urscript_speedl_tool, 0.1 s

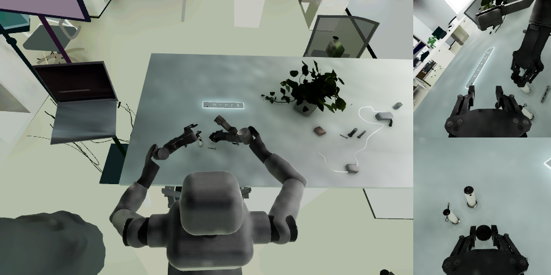R 64 1086 736, -63 64 44, 58 0 82, 27. L -25 978 707, 67 18 72, 48 64 -60, 38. Camera 1151, 2 83 55, 100 -3 0

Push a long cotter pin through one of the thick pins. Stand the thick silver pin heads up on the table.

speedl(in_tool([0.022, -0.006, -0.054, 0.00, 0.00, 0.00]), a=5) # right
rq_move(113) # right
speedl(in_tool([-0.073, 0.052, -0.006, -0.36, 0.03, -0.54]), a=5) # left
rq_move(119) # left
